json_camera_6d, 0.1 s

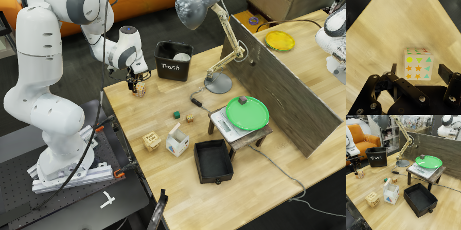R -177 -148 1379, 0 58 82, 30 -78 55, 84. Camera 1103, 0 -57 -82
{"arm": {"position": [-0.177, -0.148, 1.379], "rotation": [-0.955, -0.243, 0.171, 0.297, -0.780, 0.550], "gripper": 0.084}}

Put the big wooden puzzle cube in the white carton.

{"arm": {"position": [-0.178, -0.149, 1.379], "rotation": [-0.954, -0.245, 0.170, 0.299, -0.780, 0.550], "gripper": 0.080}}
